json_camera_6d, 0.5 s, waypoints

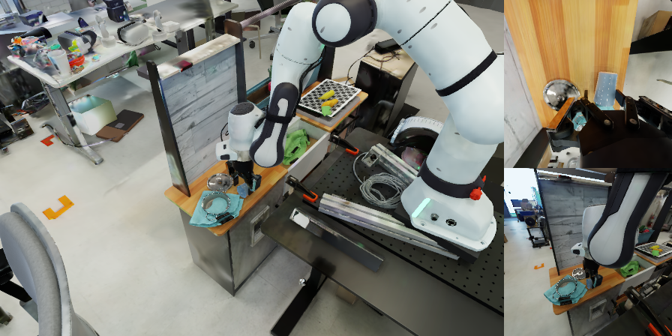R -31 72 1165, -1 71 70, 77 45 -45, 63. Camera 898, 0 -71 -70
{"arm": {"position": [-0.031, 0.072, 1.165], "rotation": [0.640, -0.533, 0.554, 0.769, 0.454, -0.451], "gripper": 0.063}}

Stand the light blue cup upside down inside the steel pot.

{"arm": {"position": [-0.020, 0.068, 1.157], "rotation": [0.550, -0.834, 0.036, 0.742, 0.469, -0.479], "gripper": 0.063}}
